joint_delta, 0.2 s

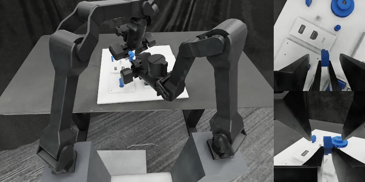R joints 38 115 32 75 10 2, 376 9 86, 87 47 -14, 47 -88 -2, 9. L joints -37 123 109 -67 -18 -64, 390 16 109, 30 15 -94, 47 -88 0, 46. Camera -171 32 533, 65 -4 -76, -8 -100 -1

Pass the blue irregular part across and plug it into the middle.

R500500500500500500494 L501503494507500504499
